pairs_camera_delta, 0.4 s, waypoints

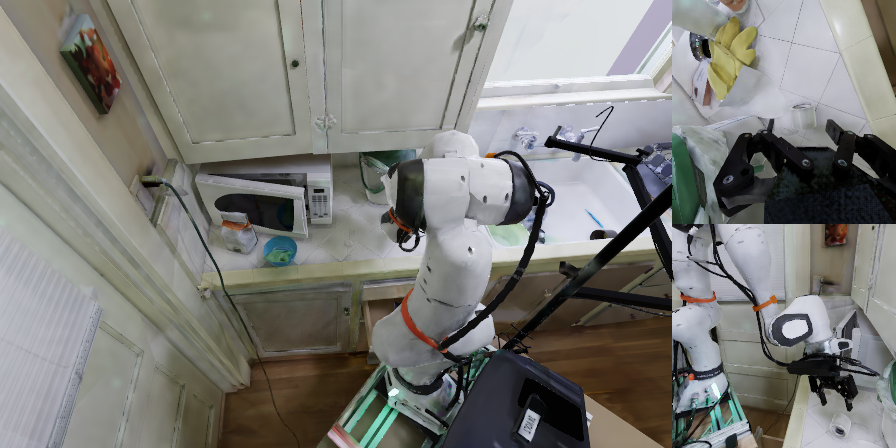R 236 -28 1225, 19 31 93, -38 90 -22, 84. Camera 1051, 0 -63 -78

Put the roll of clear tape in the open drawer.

position x=-15 y=+18 z=+27 rotation rx=-4.4 ry=+1.4 rz=-2.5 grip=-1
